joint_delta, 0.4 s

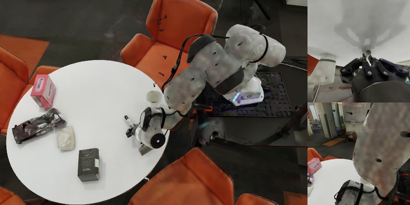R joints 52 56 -23 -111 -57 149 146, 538 160 23, 39 -57 -72, 83 56 0, 17. Camera 410 809 1254, 1 -55 -84, -100 -2 0

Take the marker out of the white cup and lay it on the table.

R499500499501503504492483
